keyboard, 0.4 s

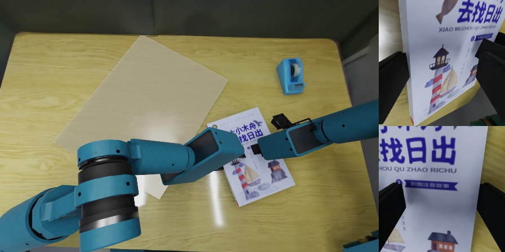R 188 460 82, -22 97 3, 92 20 33, 60. L 90 451 46, 64 77 6, 69 -61 38, 57. Camera 508, 0 96 27, 100 0 0

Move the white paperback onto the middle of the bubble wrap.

R> a3 r5 w3 l1 x1 L> a5 r4 w2 j1 x1
